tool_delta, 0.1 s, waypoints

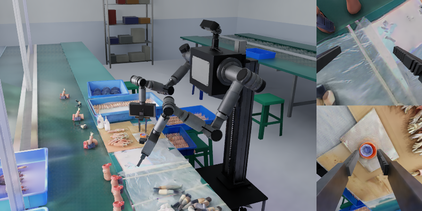R -97 811 1776, 0 100 0, -99 0 17, 33. L -82 772 1351, -42 89 18, 22 -9 97, 92. Camera 869, 0 34 94, 100 0 0

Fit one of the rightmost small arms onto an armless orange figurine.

R500500500501499501498 L538487525494511512500
